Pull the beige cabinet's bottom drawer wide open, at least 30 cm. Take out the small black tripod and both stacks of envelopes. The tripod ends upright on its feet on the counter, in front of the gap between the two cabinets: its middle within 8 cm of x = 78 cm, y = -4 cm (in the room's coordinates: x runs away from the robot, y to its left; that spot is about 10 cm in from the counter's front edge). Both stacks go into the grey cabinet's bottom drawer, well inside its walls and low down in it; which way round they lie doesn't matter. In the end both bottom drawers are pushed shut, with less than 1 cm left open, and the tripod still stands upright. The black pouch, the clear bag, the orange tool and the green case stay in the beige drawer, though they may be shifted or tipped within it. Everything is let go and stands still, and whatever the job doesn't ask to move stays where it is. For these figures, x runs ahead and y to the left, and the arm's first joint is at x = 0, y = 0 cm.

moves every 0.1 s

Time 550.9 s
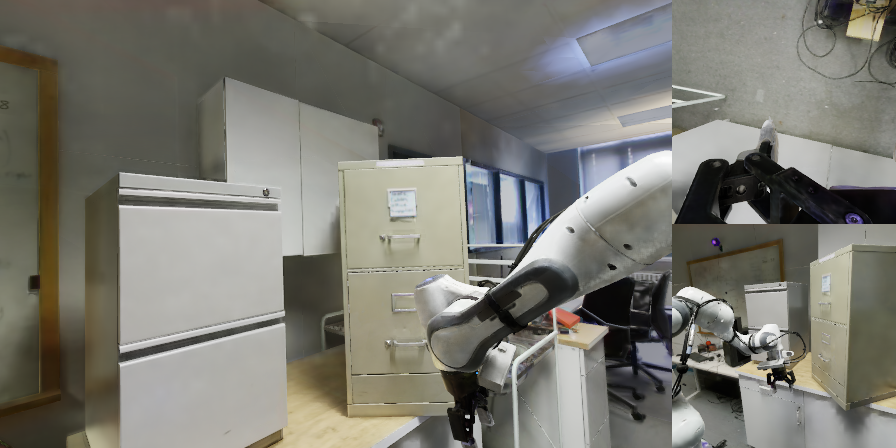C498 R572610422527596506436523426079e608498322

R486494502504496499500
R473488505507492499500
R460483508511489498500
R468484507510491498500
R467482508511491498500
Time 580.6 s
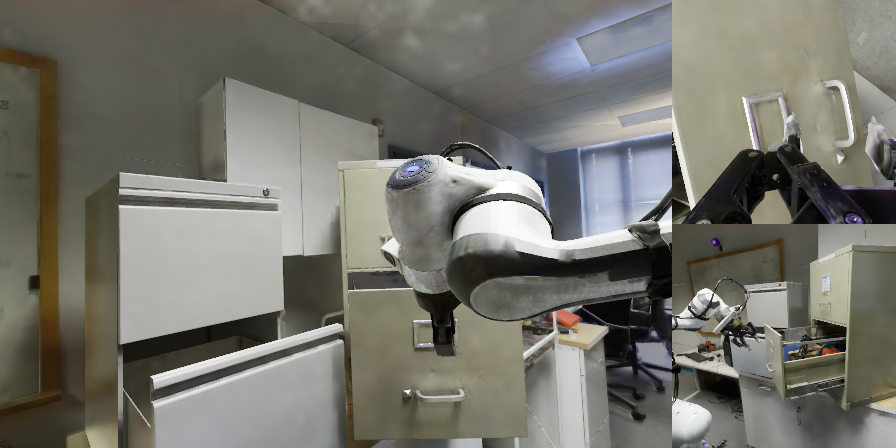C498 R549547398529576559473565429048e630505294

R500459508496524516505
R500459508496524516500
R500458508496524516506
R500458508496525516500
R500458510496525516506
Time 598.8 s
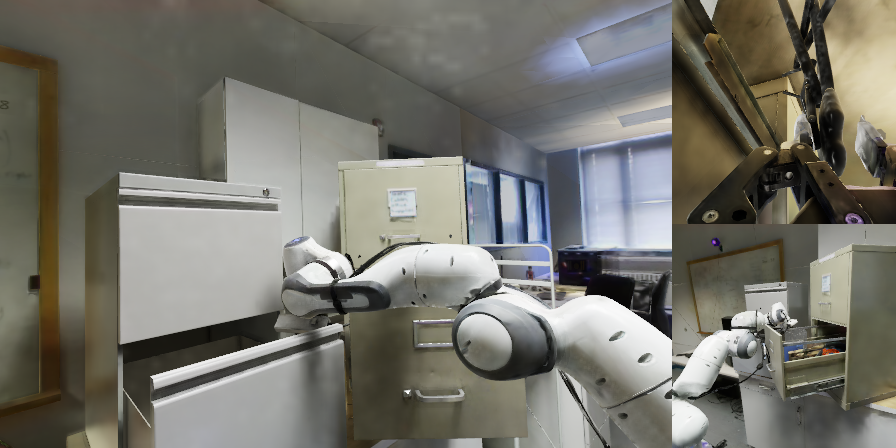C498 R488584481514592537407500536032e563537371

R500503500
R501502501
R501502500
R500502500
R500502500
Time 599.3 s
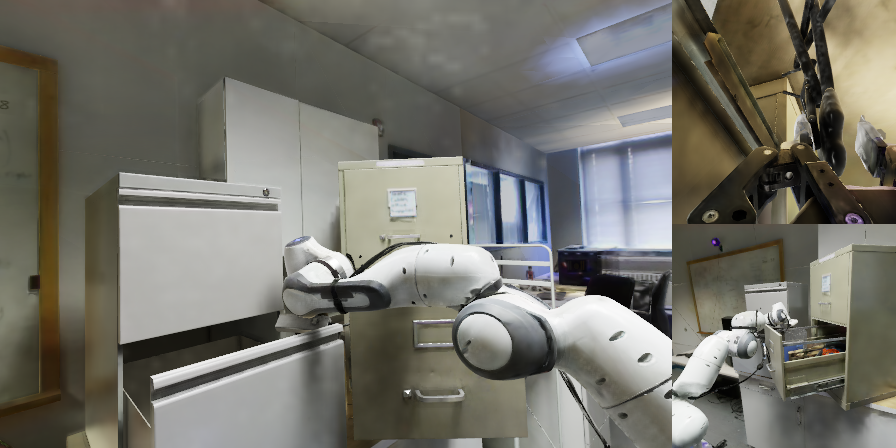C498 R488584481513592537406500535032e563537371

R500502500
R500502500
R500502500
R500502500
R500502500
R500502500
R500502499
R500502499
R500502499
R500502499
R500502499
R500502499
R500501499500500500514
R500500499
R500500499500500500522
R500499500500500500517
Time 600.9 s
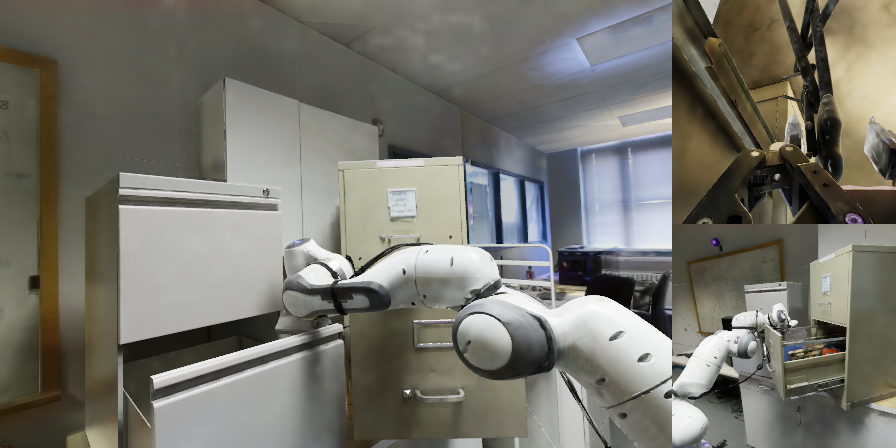C498 R488586481514592536406500535045e563537371

R500494501501500500509
R500492502
R500491502
R500492502
R501493501
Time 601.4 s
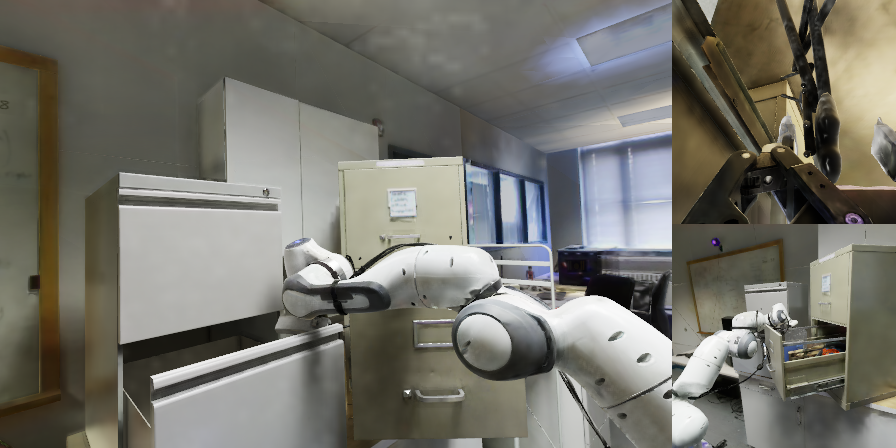C498 R488585481513592536406500535054e563537371

R501495501
R501497500
hold
R501484499503500500500
R501469499506501501500
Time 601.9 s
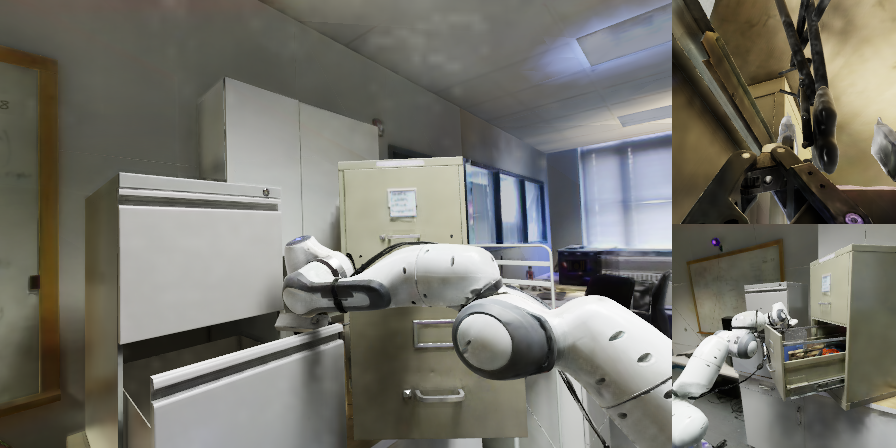C498 R488583481512592537406498535054e563536371

R502450497509502503500
R503438495511503504500
R506430490511505507500
R508427487510506510500
R509426484508508512500
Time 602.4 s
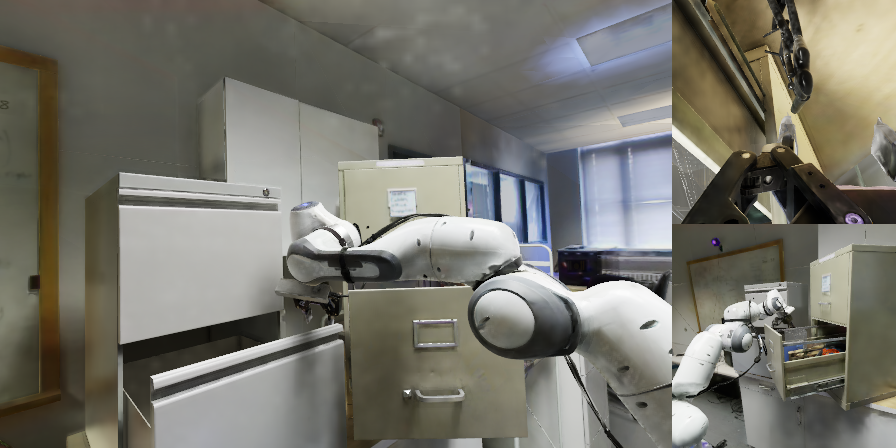C498 R487557480504588547408486535054e567527366

R510426482507508513500
R511429482506508514500
R512431483505507515500
R525437486504505512505
R537443490503503509505
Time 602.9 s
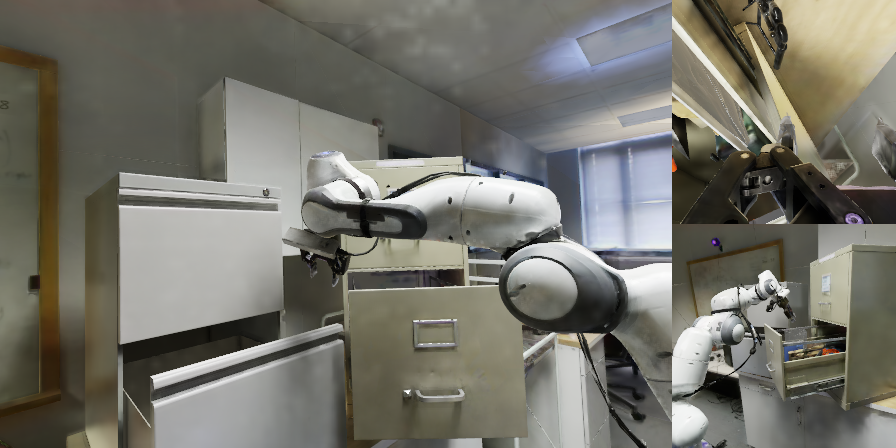C498 R492527474494583555413469538057e574517358

R546460495501500505508
R549475498500497501500
R549487500499496498500
R537496499499496498500
R536498499499495498500
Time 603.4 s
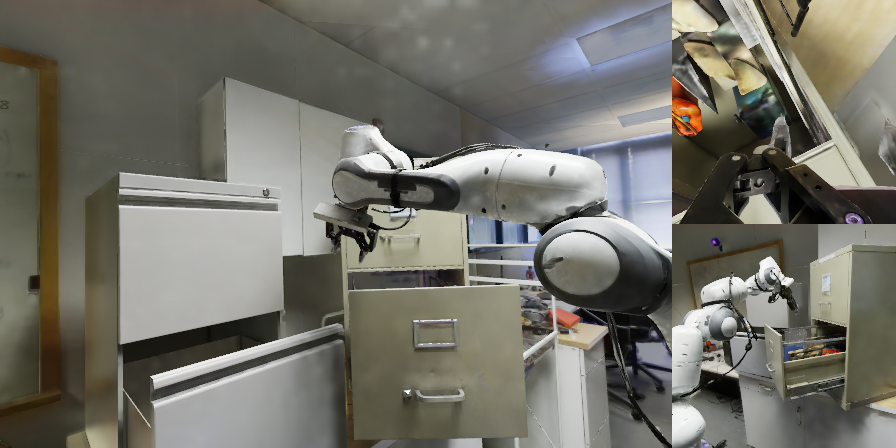C498 R509515474492583555412468536063e584510353

R537497499499495497500
R543495500499494496500
R536496500499495497500
R538498499499494497508
R540500499498494497508
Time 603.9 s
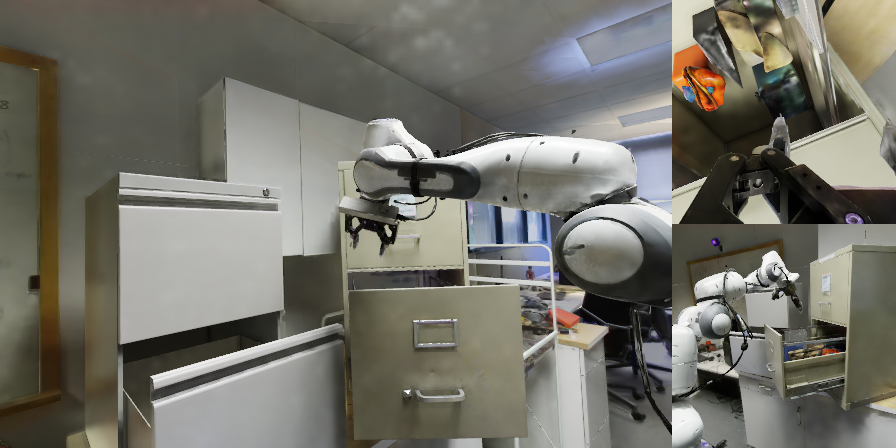C498 R523512475493584554409472530067e590506349

R545501500498493497506
R536502500498494498500
R526518501497493499500
R515534501495491499500
R510548502493490500500
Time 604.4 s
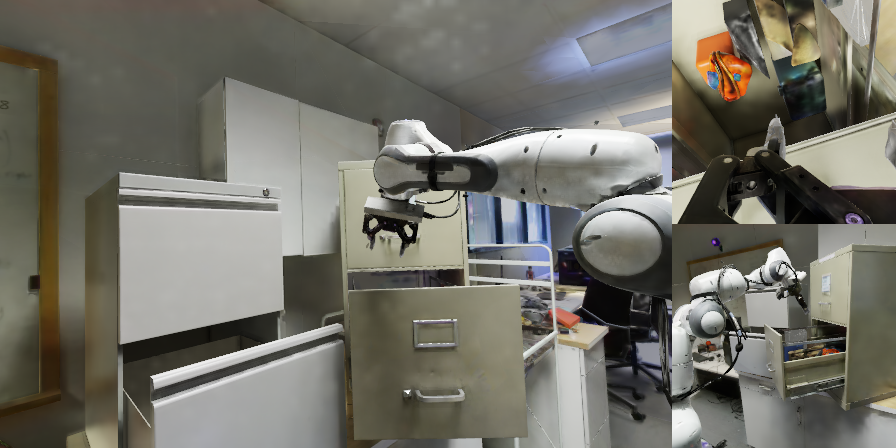C498 R534515476491586550406477523070e595504346

R508540502495493500500
R504540502495494501500
R500541500495493501500
R496546500494492502500
R497539500495494502500
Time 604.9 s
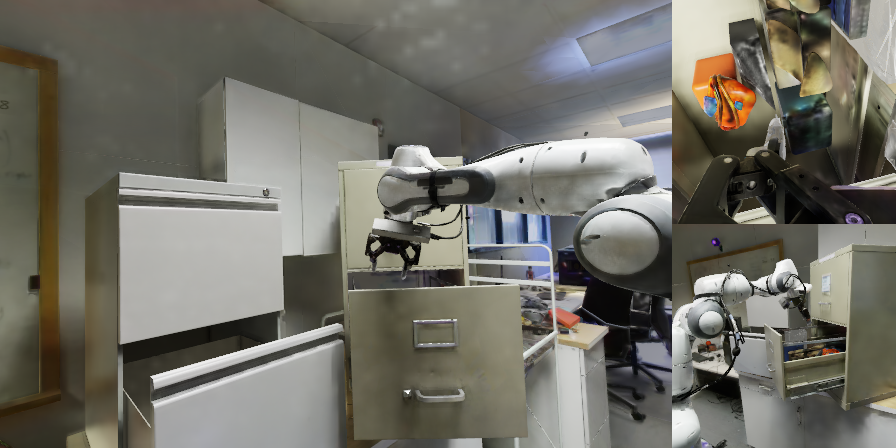C498 R535529477487589543404478517070e596504346

R498541502495494502500
R497543503495494502500
R495547504494493502500
R495541505495495502500
R495537506496495502500
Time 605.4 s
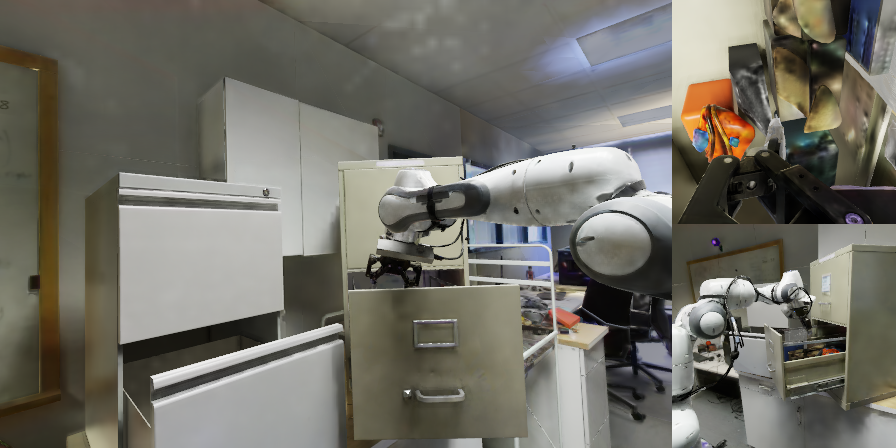C498 R534545477483592534403479510070e596504348

R495532506497496502500
R496528505497496502500
R496525504497496502500
R497521504498497502500
R497518505498498502500
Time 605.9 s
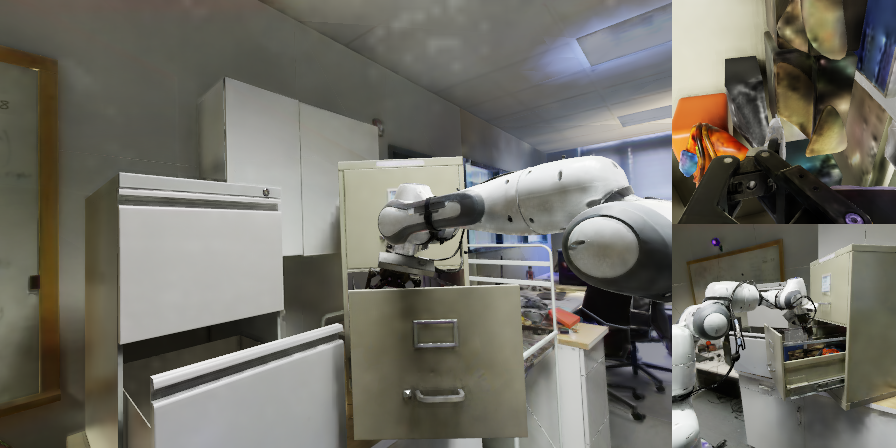C498 R533554478481594530403479507070e596505350

R497516504
R496515504499498502500
R496514504
R497514504499498501500
R497512504
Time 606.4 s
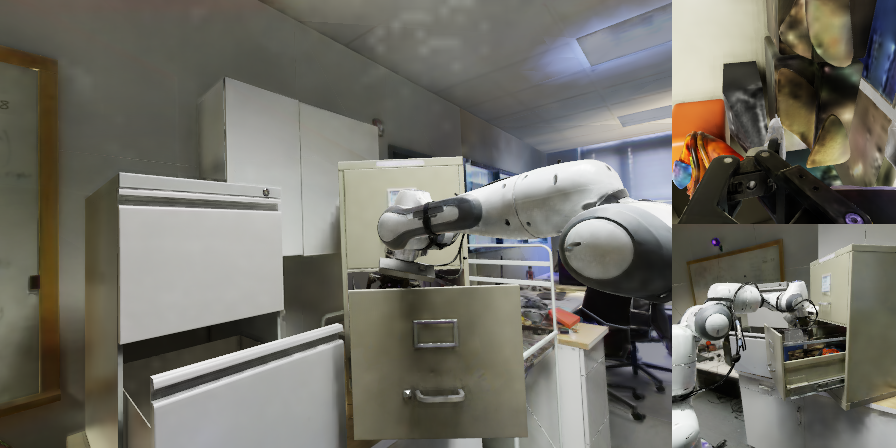C498 R533557478481594528402479505070e595506351

R497510504
R498507504
R498505504
R498504504
R498504504
R498504503
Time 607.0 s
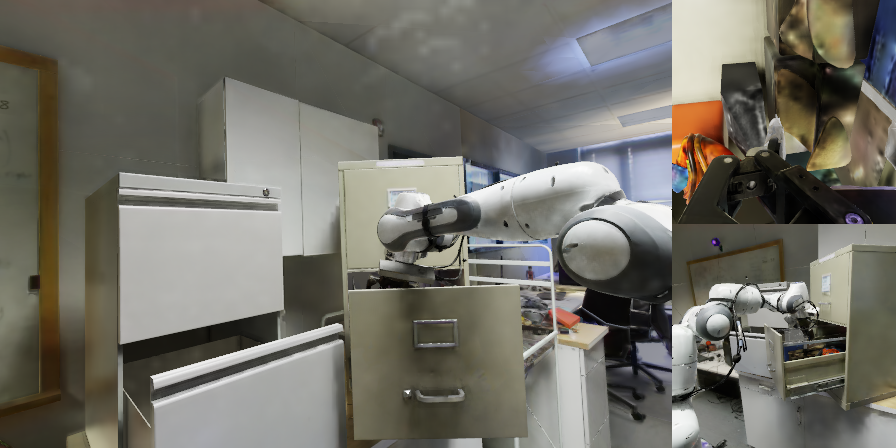C498 R533559479480594527402478504070e595506352

R499504502
R499502501
hold
hold
hold
R495513503
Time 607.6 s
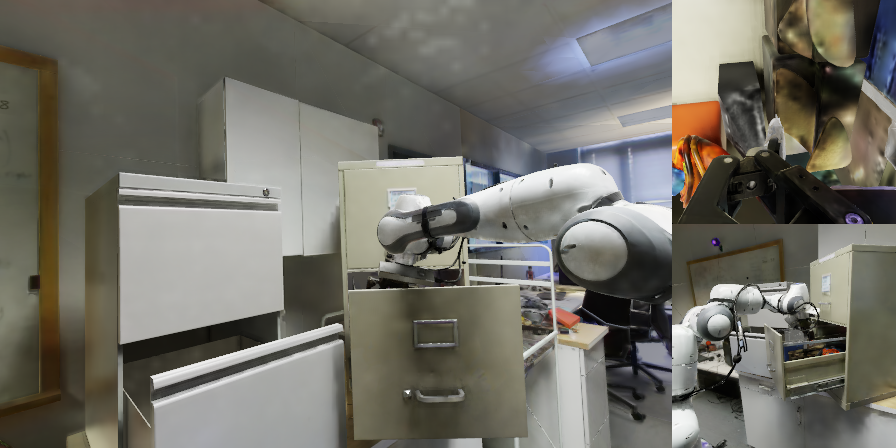C498 R532560480480594527403478504070e595507352

R489526507
R488528507
R487530508
R487528508
R489523506
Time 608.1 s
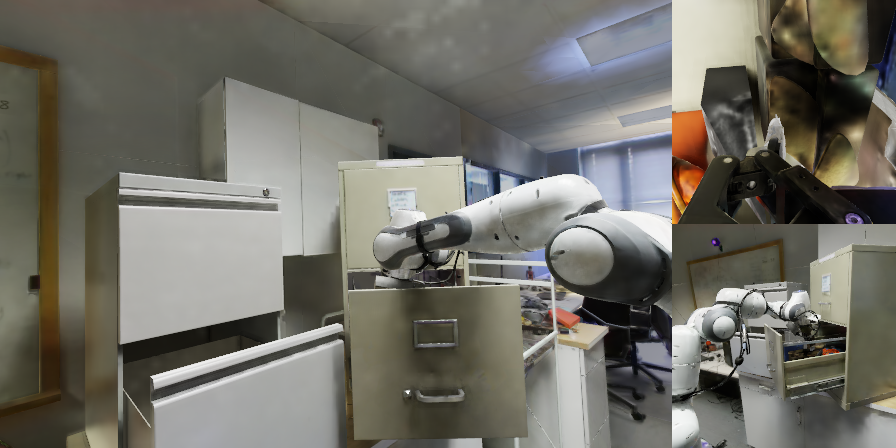C498 R529570482479594527403477504070e593508355

R491520505
R492518504
R493517504
R494517503
R495520502
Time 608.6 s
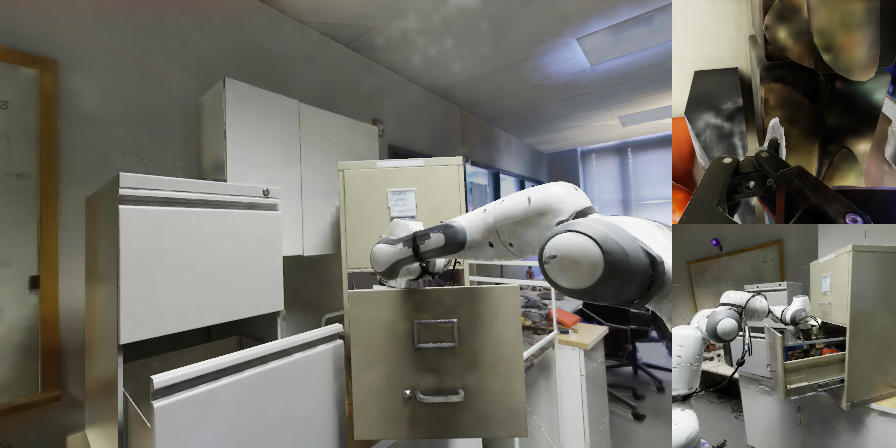C498 R527575484479594528403477504070e592510357

R496519501
R497517500
R502514499499500498509
R507513499499500497508
R512515498498500493507
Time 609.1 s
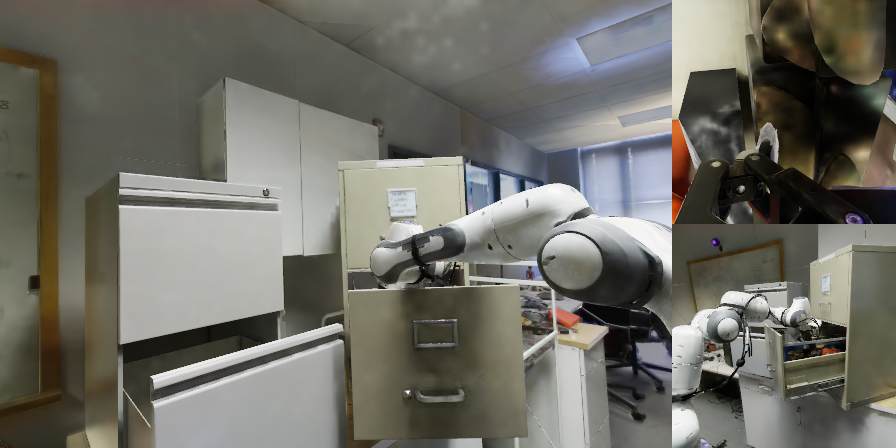C498 R527577485479594528403477504079e592510358

R517516498498500488500
R522517498498500484500
R524518498498501481500
R520516498497503485500
R515515499497504489500
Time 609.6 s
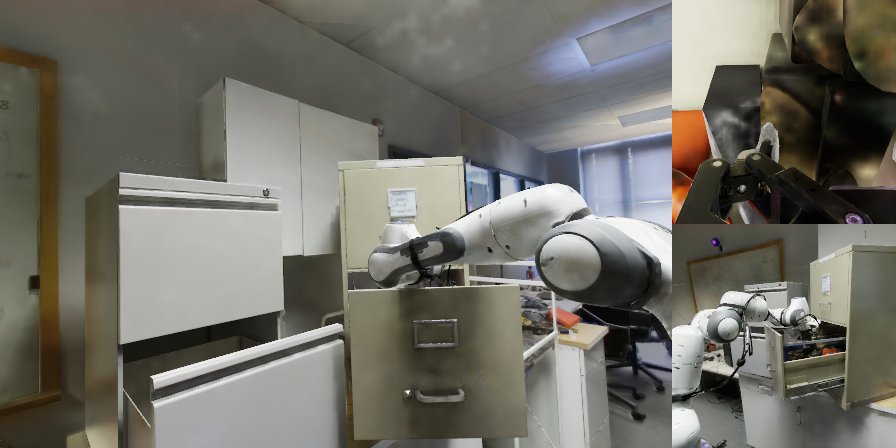C498 R531578484489595529401488501078e591510358

R511514499497504492460
R510513499497504493460
R510513499497504494460
R510517500497504494460
R512520500497504494460
